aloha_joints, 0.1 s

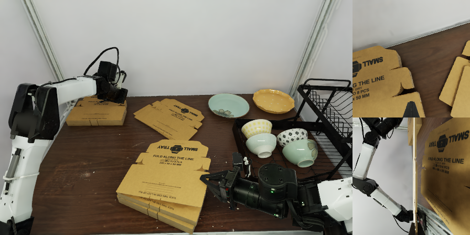R joints 73 67 14 39 15 91, 140 -82 158, 51 83 -23, -7 -22 -97, 2. L joints -16 137 116 -24 -6 5, 616 249 97, 69 -8 -71, -25 -96 -14, 0. Camera -191 -15 654, 76 1 -65, 0 -100 -2
[-0.271, 2.396, 2.016, -0.419, -0.110, 0.084, 0.00, 1.280, 1.166, 0.248, 0.680, 0.254, 1.583, 0.02]

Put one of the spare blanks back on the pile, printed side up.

[-0.271, 2.407, 2.022, -0.434, -0.105, 0.086, 0.00, 1.295, 1.172, 0.227, 0.705, 0.286, 1.603, 0.00]
